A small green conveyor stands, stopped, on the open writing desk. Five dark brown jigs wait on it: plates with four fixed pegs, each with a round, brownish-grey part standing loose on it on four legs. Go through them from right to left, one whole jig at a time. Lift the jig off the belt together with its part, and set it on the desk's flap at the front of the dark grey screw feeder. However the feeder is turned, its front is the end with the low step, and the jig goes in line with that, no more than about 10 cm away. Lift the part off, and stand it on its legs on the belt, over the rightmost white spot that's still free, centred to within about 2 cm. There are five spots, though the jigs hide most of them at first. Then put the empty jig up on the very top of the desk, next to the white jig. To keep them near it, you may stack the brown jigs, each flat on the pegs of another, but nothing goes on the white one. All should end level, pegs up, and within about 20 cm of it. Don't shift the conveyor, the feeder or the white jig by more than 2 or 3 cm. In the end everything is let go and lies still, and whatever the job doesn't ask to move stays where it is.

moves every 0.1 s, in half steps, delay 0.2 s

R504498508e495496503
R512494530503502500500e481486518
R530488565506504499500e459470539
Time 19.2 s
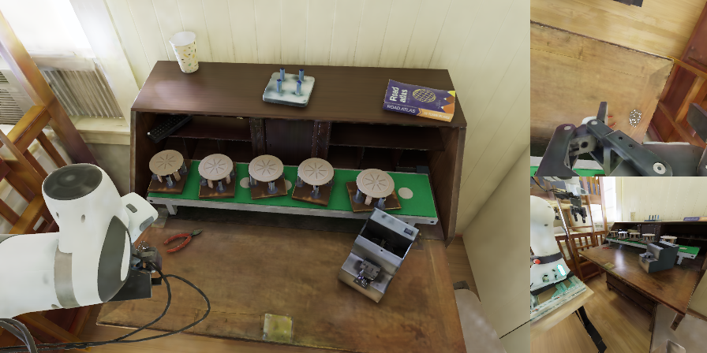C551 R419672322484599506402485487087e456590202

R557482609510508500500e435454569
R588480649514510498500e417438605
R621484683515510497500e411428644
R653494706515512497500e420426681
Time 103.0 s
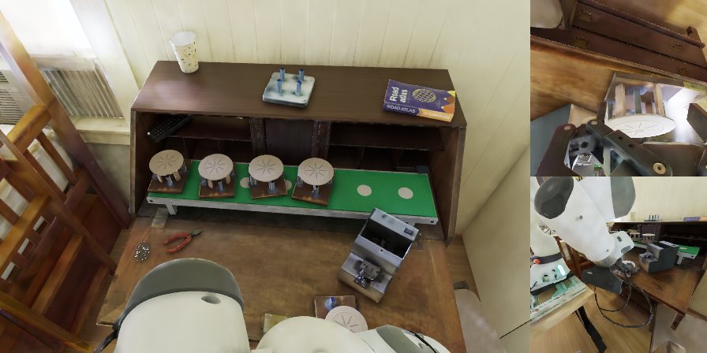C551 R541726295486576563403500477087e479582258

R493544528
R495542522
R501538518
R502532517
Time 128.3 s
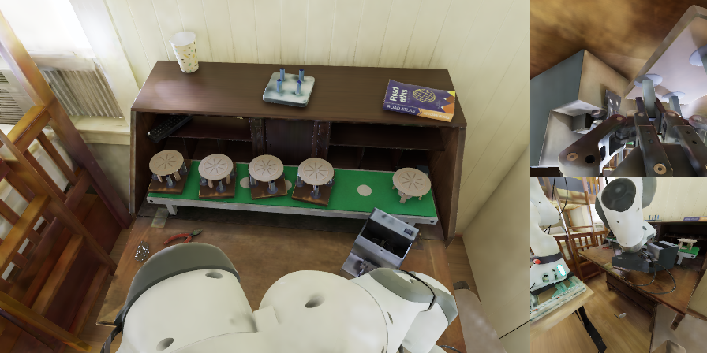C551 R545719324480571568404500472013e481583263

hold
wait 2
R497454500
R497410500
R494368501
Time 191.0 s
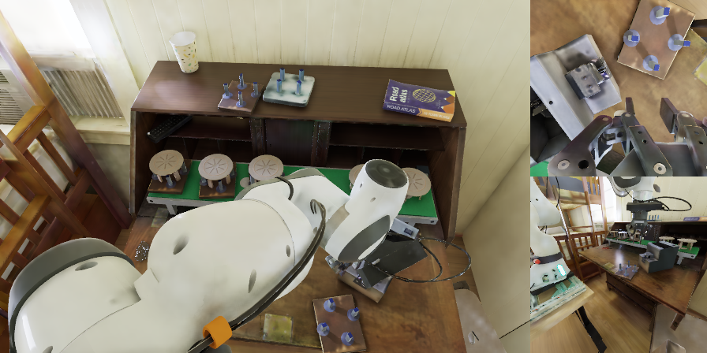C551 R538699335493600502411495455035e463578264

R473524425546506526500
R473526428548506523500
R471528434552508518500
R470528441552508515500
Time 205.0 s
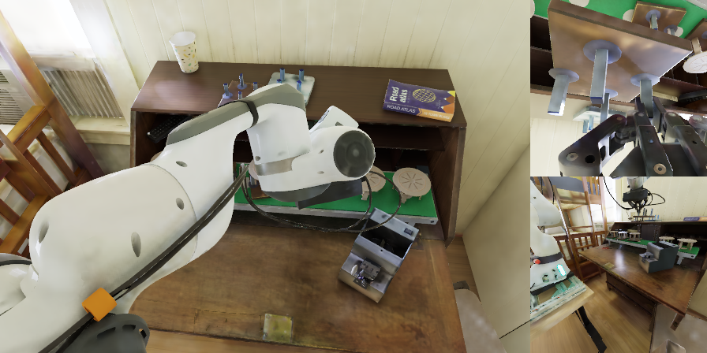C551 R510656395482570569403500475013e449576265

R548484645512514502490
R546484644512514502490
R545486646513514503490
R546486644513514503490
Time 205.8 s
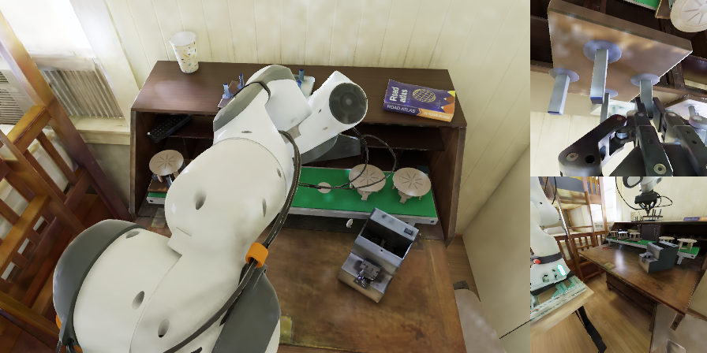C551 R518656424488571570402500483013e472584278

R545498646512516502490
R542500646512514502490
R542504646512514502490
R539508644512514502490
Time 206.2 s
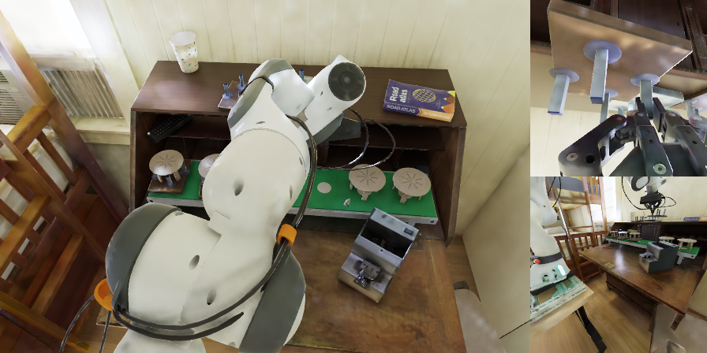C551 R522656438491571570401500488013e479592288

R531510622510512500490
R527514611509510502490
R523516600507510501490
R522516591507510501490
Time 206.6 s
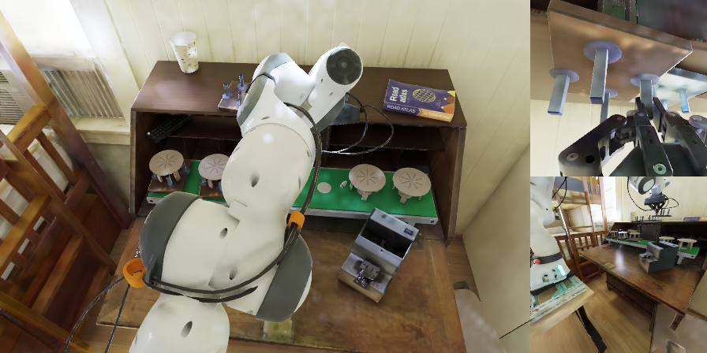C551 R527656452496569572400500494013e482602299

R518518583508510499490
R511526567508506499490
R505532552506504499490
R502536540506504499490
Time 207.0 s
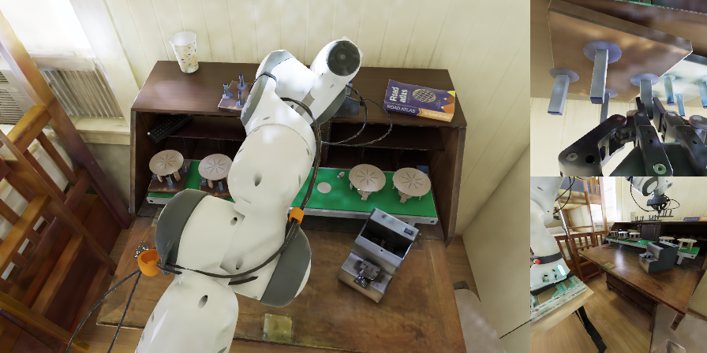C551 R529656460498569572400500498013e483610306

R502536532
R499528530504502498490
R499528530505502497490
R498528532507502498490
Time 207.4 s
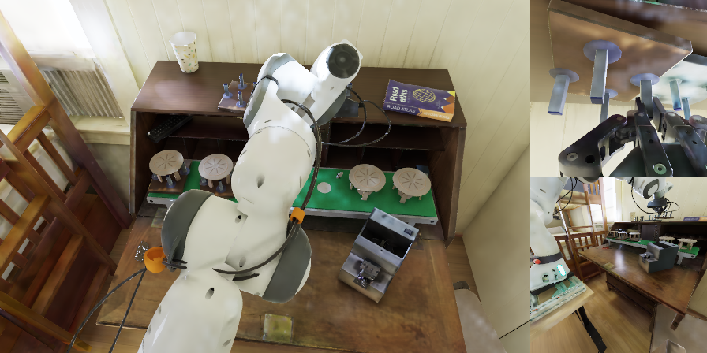C551 R530659462498569572400499498013e483613308

R496530530507502498490
R496526530507502498490
R496522530508502496490
R496518530508502496490
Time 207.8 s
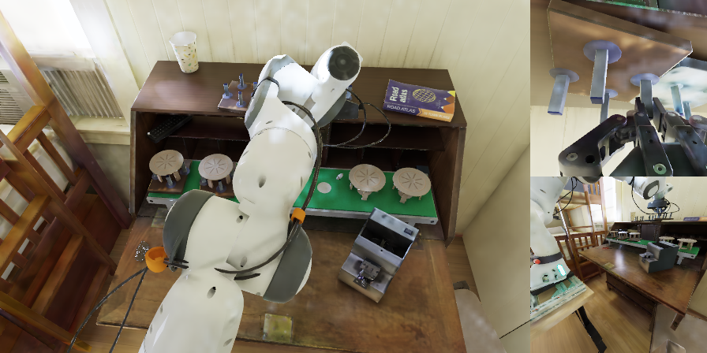C551 R530661462498569572400498498013e483614308

R496514530508502496490
R496514530508502496490
R496514530508502496490
R498514529508502496490
R500510523505502497490
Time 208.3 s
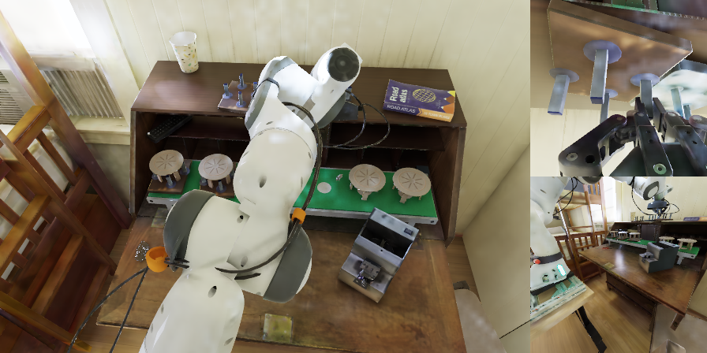C551 R530662463498569572400498498013e483615309

R504504514
R506498505
R506498499
R502498497
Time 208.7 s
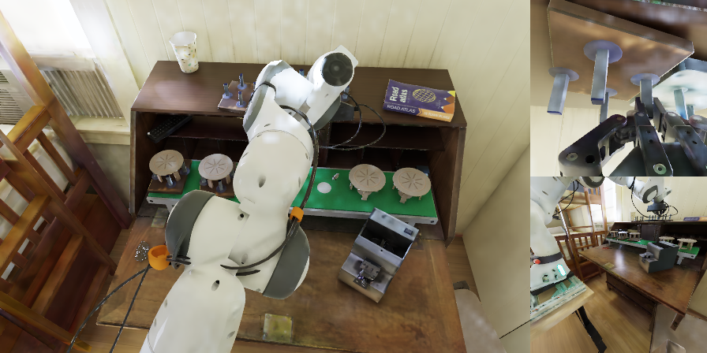C551 R529664466499567574400500499013e483617311

R501498496
R500498497
R498498496
R498498496
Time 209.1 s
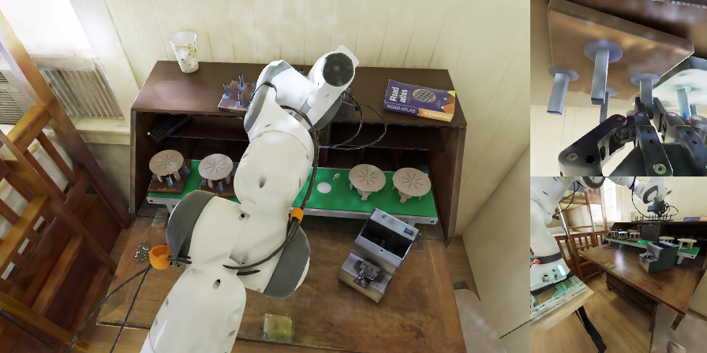C551 R530664466500567574400500499013e483618311

R498500496
R498500496
R498500496
R498500496
R498500496500500500520
R498500496500500500520
R498480483500500500520
R497474465496500502511
R496474451495508516500
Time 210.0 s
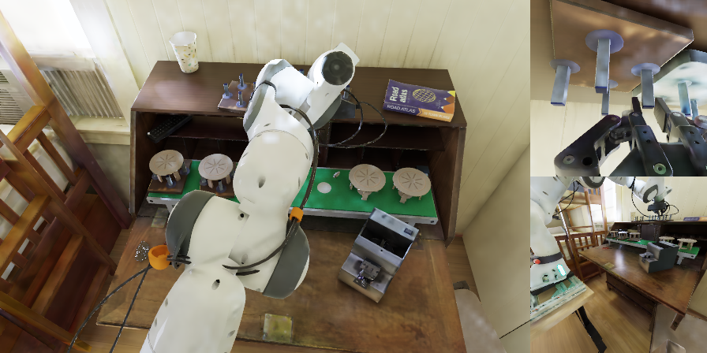C551 R530661467501566575400501500027e483617311

R494478437492518532500
R480494425488524544500
R468508418485526552500
R454522410482526555500
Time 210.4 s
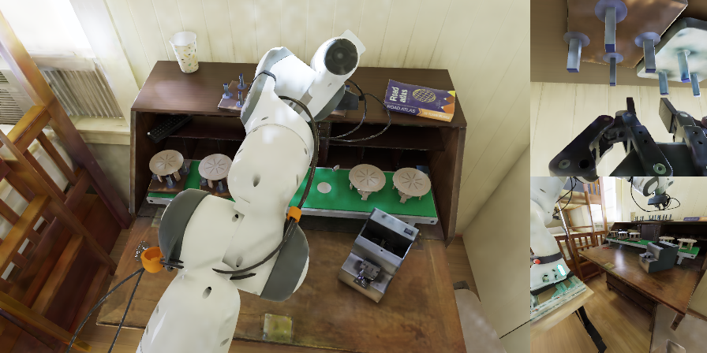C551 R532650464502563577400496506033e482612307

R446530404482528555500
R441536397482528555500
R436542393482528555500
R435546392482530555500
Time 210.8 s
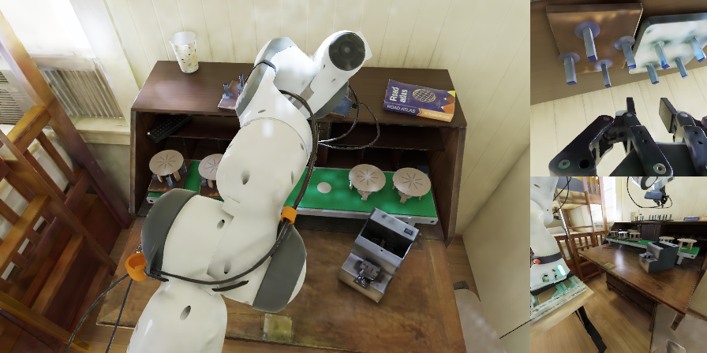C551 R530645456498565576405474520033e480603301

R435550392483530553500
R434552394483532553500
R435554395485532552500
R437556399486532550500
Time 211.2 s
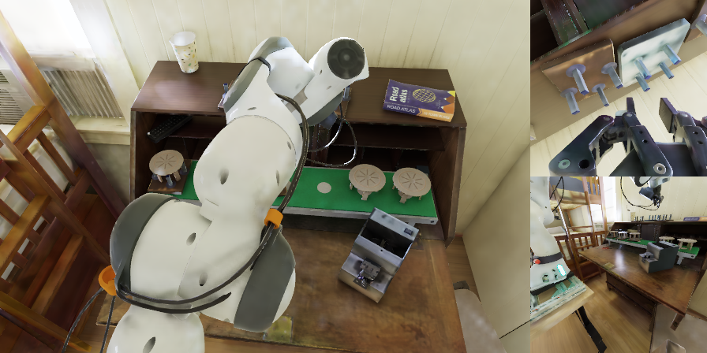C551 R524644446494566575418454535033e475594292

R437556402487534551500
R439558406489534550500
R441558410490536548500
R445560415491536549500
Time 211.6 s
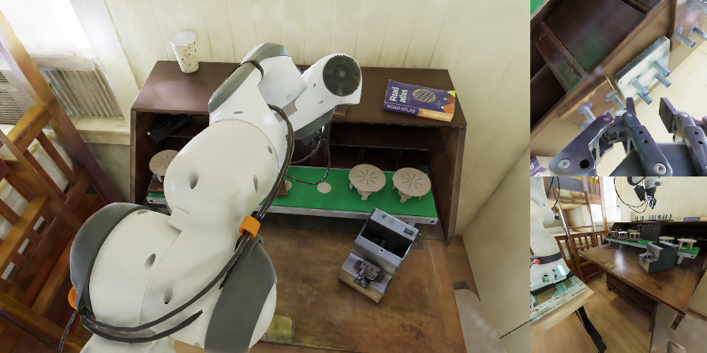C551 R517647435490567574438438548033e470587285

R445560418493536548500
R448562423493536548500
R452560426493536548500
R452560431494536549500
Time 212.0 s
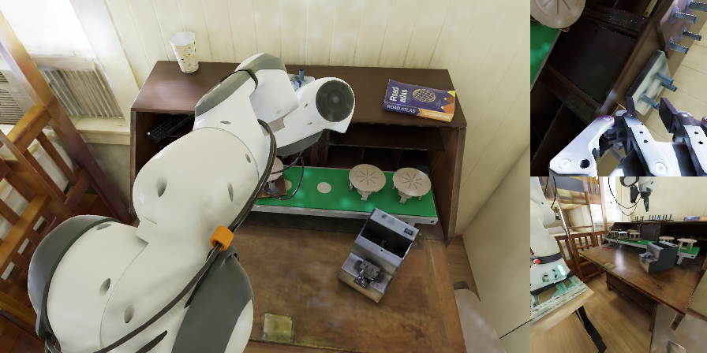C551 R511651426487566574463427558033e465582278

R453560434496536547500
R454560438496536547500
R453560440496536547500
R454560443497536549500
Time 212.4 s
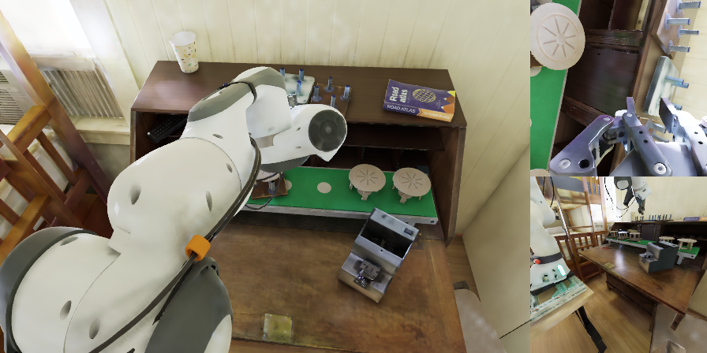C551 R506656418485563576490422562033e460580274

R455560444497536549500
R455562447499534550500
R457562448499534550500
R457562451500532551500
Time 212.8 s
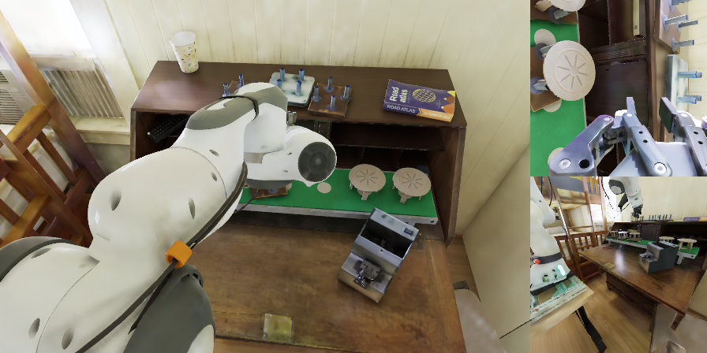C551 R501663412485559579518423561033e457578271

R458560454500532551500
R455560457502530552500
R454558461505530552500
R452558464506528553500
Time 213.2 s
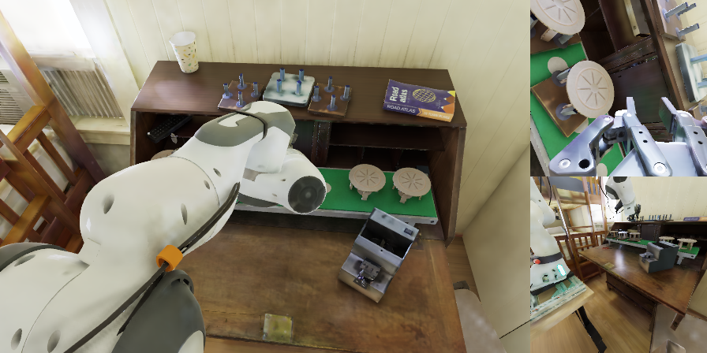C551 R498670407486555582545429555033e455578270

R453556466506526553500
R454558468509524553500
R455558470512524553500
R460560473512526553500
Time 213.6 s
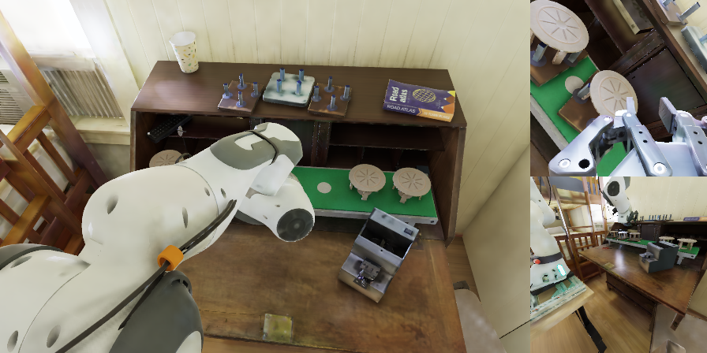C551 R494678402486550586569442544033e455578270

R463562476512524553500
R465566483515524552500
R467568487516524554500
R472570490515522552500
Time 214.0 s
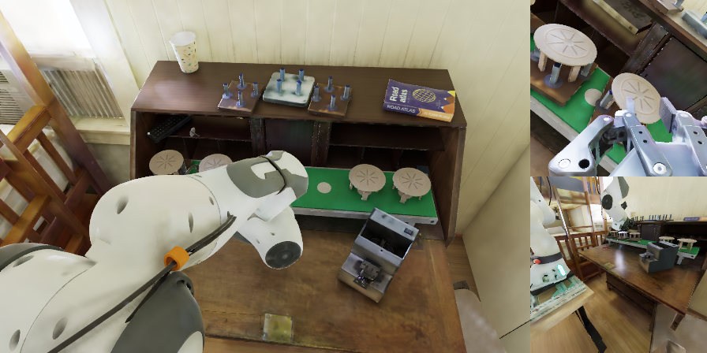C551 R489685398487542590586460532033e455578270

R479566494514520547500
R484558498512516540500
R488548503511514534500
R488538506509512530500
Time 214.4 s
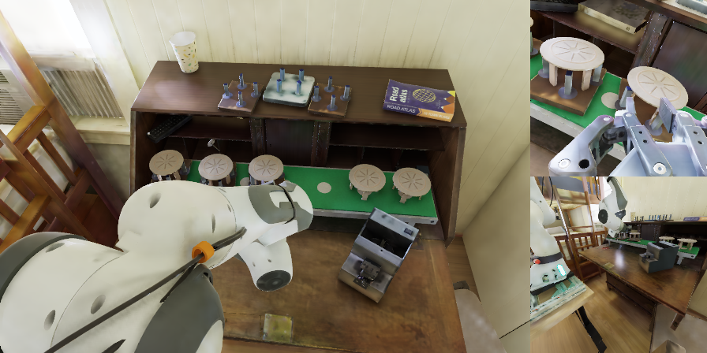C551 R485694396488534593595478521033e459579273

R489532507509510527500
R489528507509510525500
R492528507507510523500
R491528505507510523500
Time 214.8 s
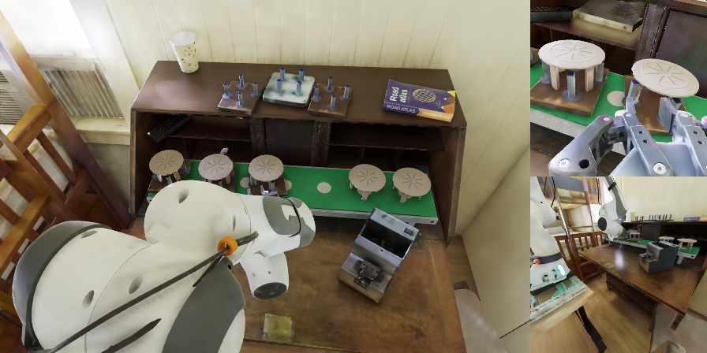C551 R483698397488529595598489516033e464581277

R492526504507508521500
R493520505506508518500
R496516502504506514500
R496510502504506511500
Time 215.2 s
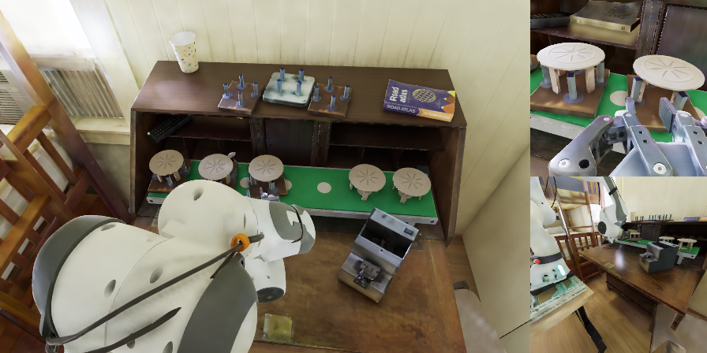C551 R483701398489527596599495513033e466583279

R496508502503504510500
R496506502504504508500
R496506502504504508500
R497508500504504508500
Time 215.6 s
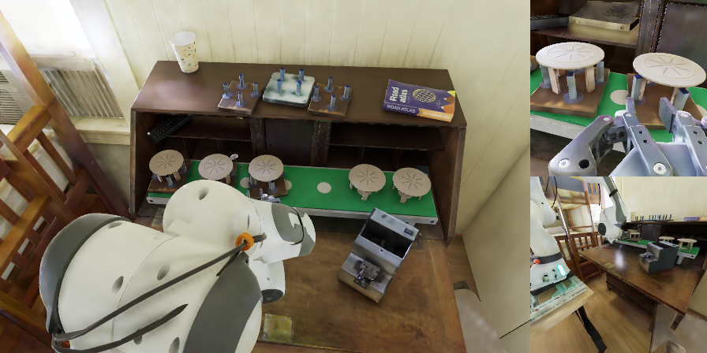C551 R482702398489526596599497512033e467583280

R496508499501502506500
R496504499
R497500500
hold
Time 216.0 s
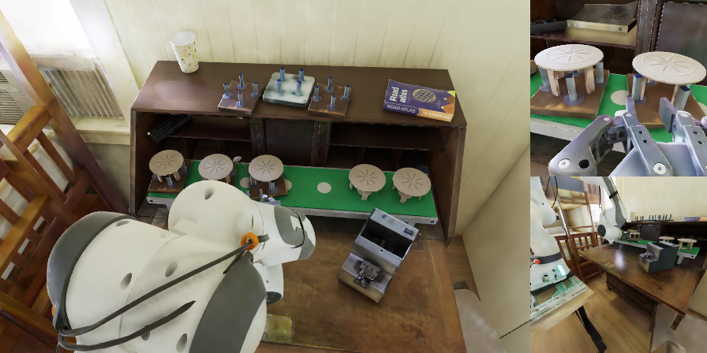C551 R482703398490525596599500510033e468584280

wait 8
R501508518
R499520540
R498526554
R494536562
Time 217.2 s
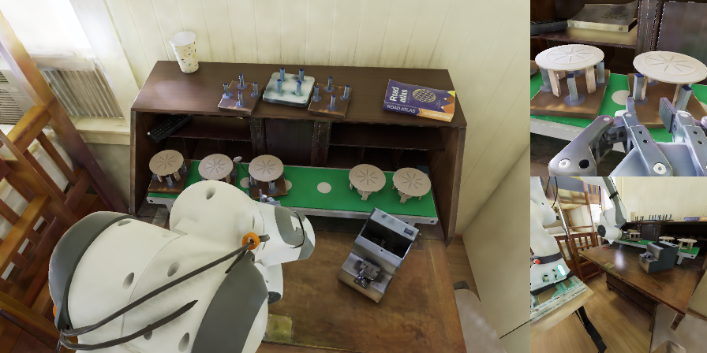C551 R482702398490524596599500510033e469584281

R495540552
R494542549
R495540545495500496500
R496536540497500495500
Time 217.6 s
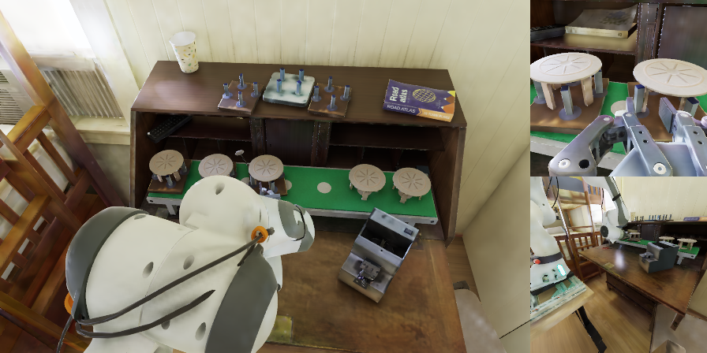C551 R482702405490522597599502510033e471587284

R495534535495500493500
R495534532494500495500
R496532530494500495500
R496530530494498495500
